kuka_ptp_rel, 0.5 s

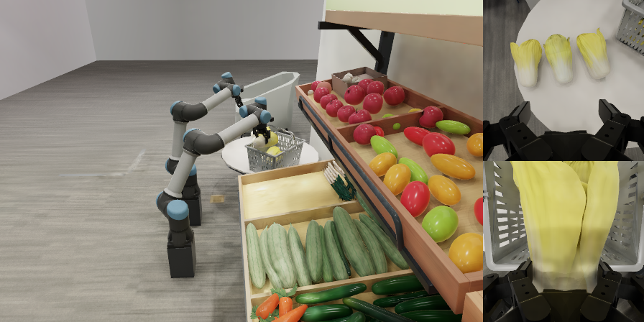R joints -146 -59 43 -78 -89 -12, 517 263 261, 6 6 -100, 72 -70 0, 70. L joints -133 -77 62 -97 -105 49, 400 775 348, 43 8 -90, -6 -99 -12, 85. Camera 304 -1731 1091, 3 90 -44, 100 -4 0

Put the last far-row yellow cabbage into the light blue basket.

R: PTP_REL {A1 0.51, A2 3.55, A3 -4.88, A4 1.31, A5 -0.04, A6 0.50}
R: GRIP(30.0)
L: GRIP(85.0)
